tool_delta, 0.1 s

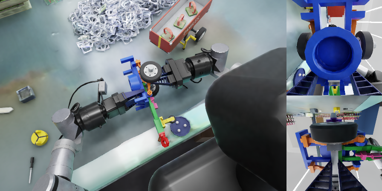R 27 743 339, -95 0 -32, 32 0 -95, 14. L -4 746 288, 88 -1 48, -1 -100 -1, 64. Camera 918, 0 94 35, 100 0 0

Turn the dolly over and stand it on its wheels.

R500500500500500500512 L500500500500500500459
